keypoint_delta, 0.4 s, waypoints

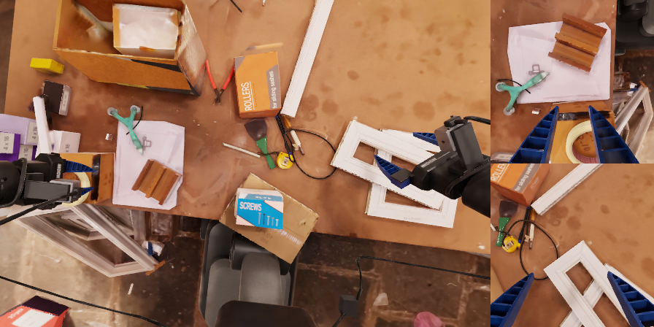R 359 501 22, -25 87 43, 87 0 50, 102. L -407 546 -55, 28 96 -4, -10 -1 -99, 40. Camera 728, 0 100 -3, 100 0 0

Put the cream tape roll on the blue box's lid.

R500500500496500497504500502 L402507527492502498491504498
